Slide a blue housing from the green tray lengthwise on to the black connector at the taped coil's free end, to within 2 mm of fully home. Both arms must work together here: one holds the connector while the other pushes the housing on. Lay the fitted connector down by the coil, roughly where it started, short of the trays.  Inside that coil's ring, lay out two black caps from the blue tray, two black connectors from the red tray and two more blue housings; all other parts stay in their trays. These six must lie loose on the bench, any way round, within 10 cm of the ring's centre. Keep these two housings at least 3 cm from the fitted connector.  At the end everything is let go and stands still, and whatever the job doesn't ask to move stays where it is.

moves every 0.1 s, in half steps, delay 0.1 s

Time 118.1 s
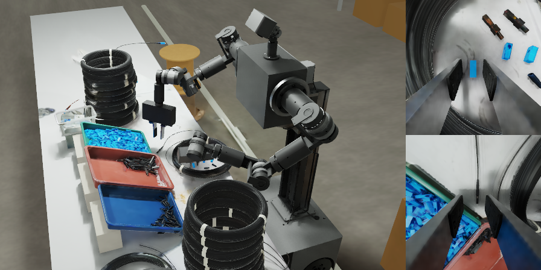C535 R446805682495599489591500458029e473755748 L489820650489584553598500520027e556777587

L500504500e491498479
L498502499
L500504500
L500506500
L500506500
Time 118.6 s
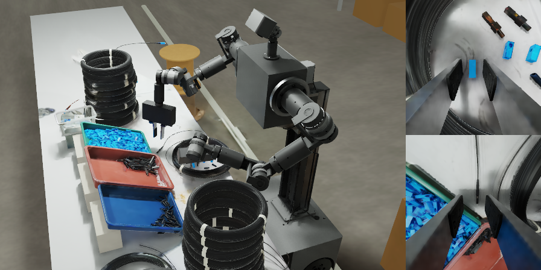C535 R446805682495599489591500458029e473755748 L488821650489584553598500520027e556777584

Le492496486
hold
hold
L500498500
L501496498
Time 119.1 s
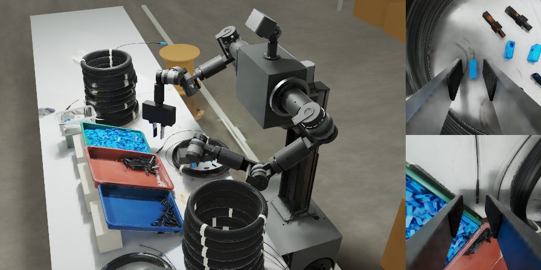C535 R446805682495599489591500458029e473755748 L488820650489584553598500520027e555777583

hold
L500500500500500500472
L500500500500500500472
L500500500500500500493
L500500500500500500493
L500500500500500500493
L500462500
L500424500
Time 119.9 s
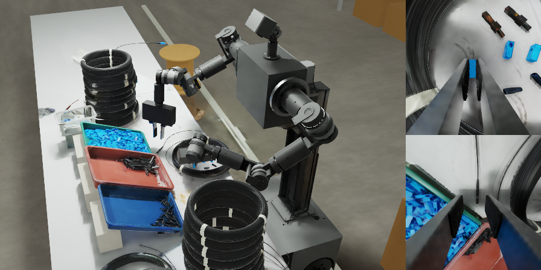C535 R446805682495599489591500458029e473755748 L489818649490585552598499520008e554775583

L500414500
L499412502
L499450502
L500490500
hold
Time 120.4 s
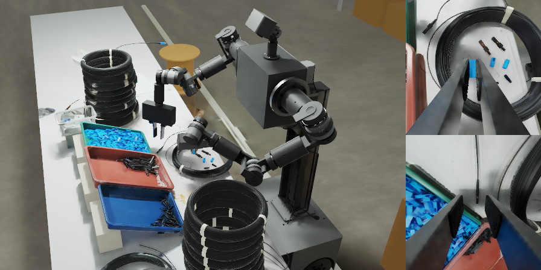C535 R446805682495599489591500458029e473756748 L489801650489584553598500519008e549771583

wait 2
R503528499e507512503
R512580496e522536508
R516588497e526540510
R510546502e515520506
R502510501
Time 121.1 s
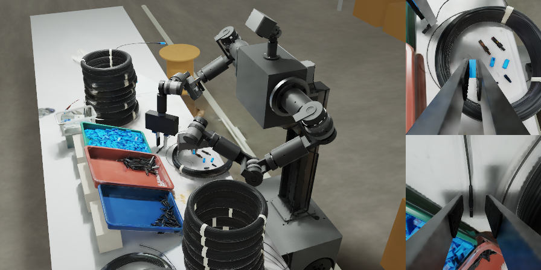C535 R449819681496599489591499459029e477761749 L489801650489584553598500519008e549771583

hold
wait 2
R497502501
R497502503
R497502503502498501500
R497502503
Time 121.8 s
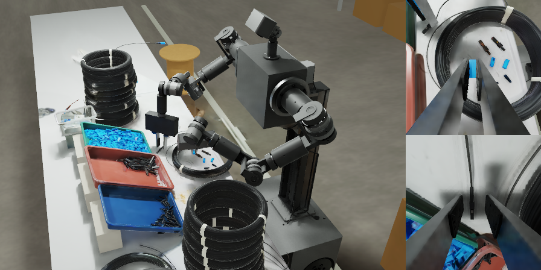C535 R449819681495599489591500459029e477761749 L489801650489584553598500519008e549771583

R497502503
R497502503
hold
R500504500e508510496
R500506500e510512495
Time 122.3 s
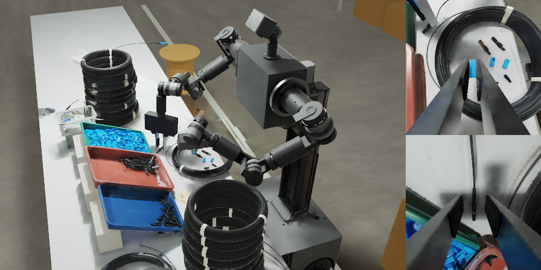C535 R447819682495599489591501459029e477761749 L489801650489584553598500519008e549771583

R499506502
hold
R500504500
R500504500
R500504500
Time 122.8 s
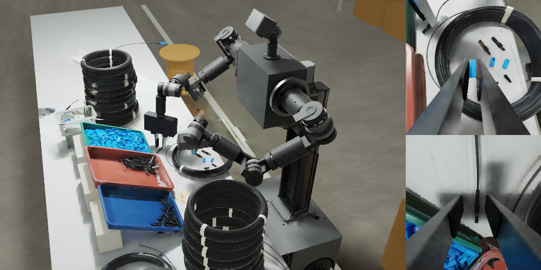C535 R447821682495599489591500459029e478762749 L489801650489584553598500519008e549771583

R500504500
R500504500
R502506501
R500506500
R500504500
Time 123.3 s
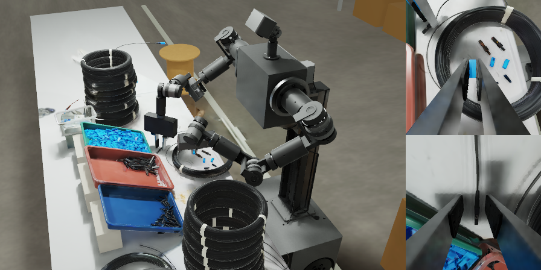C535 R447822682495599489591500459029e478763749 L489801650489584553598500519008e549771583

R500504500
R500504500
R500504500
R500504500e508510496
R500500500
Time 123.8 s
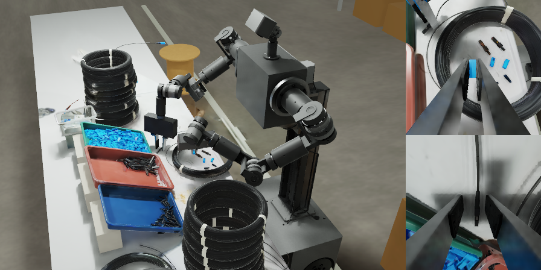C535 R447822682495599489591500460029e478763749 L489801650489584553598500519008e549771583

hold
hold
R502498501
R501496503
hold
R500500500500500500470
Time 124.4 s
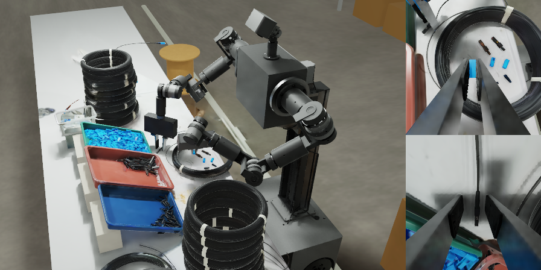C535 R447822682495599489591500459029e479764749 L489801650489584553598500519008e549771583

R500500500500500500470
R500500500500500500493
R500500500500500500493
R500500500500500500493
R500456500
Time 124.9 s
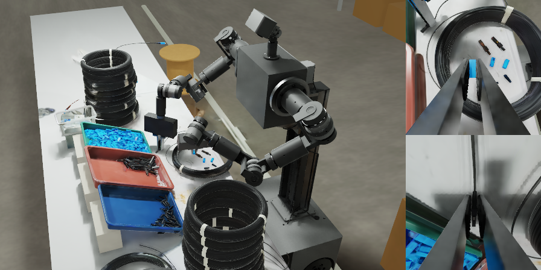C535 R447822682495599489591500459007e478762748 L489801650489584553598500519008e549771583

R500410500
R499392497
R501396498
R501440498
R499484497
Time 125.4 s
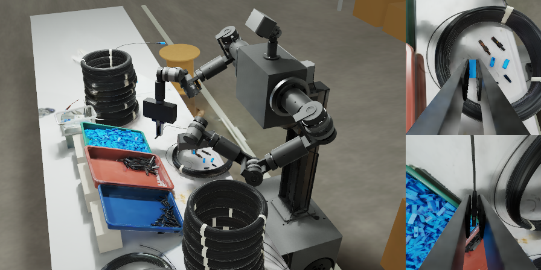C535 R447799682494599489591501459007e473756745 L489801650489584553598500519008e549771583

hold
hold
hold
hold
hold
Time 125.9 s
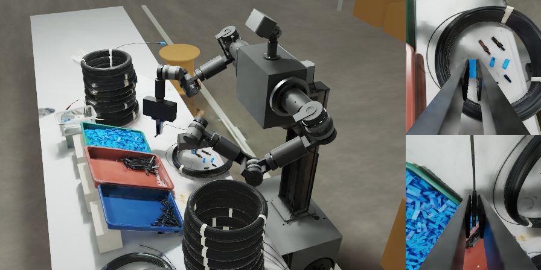C535 R447799682494599489591501459007e473755745 L489801650489584553598500519008e549771583

hold
hold
hold
hold
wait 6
R546512479503478499493e513516483
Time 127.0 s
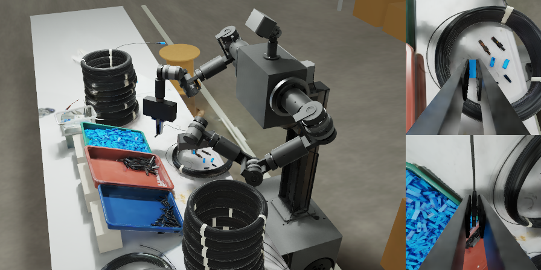C535 R449800681495599490593501462007e477758741 L489801650489584553598500519008e549771583

R652530437503430499493e547548447
R726530416500396500493e578568422
R690514438496416499493e569552436
R582502475497468497493e532522471
R515500495
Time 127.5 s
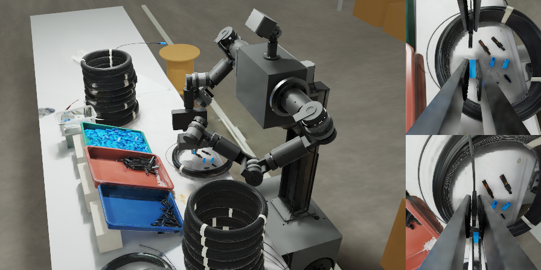C535 R486804668503599488598500520007e485766732 L489801650489584553598500519008e549771583

hold
hold
hold
L500502504e498498495
L503504516e490494486
L503504516e489492483
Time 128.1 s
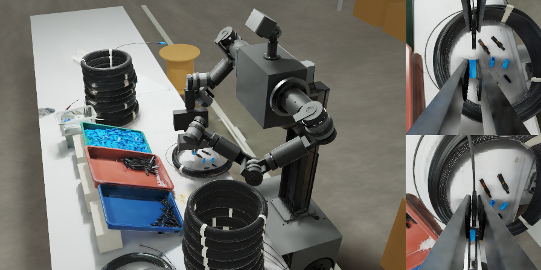C535 R486804668503599488598499520007e486766732 L489802652490584553598500519008e549771582

L502502507e494496493
hold
hold
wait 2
L498498506e491492495
L494496515e482482485
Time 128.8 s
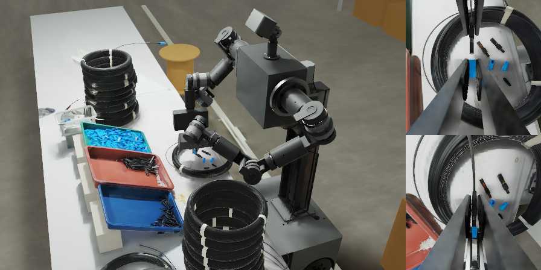C535 R486804668503599488598499520007e486766732 L489803653490584553598500519008e547770580

L494498515e480482484
L498500506e490490492
hold
hold
hold
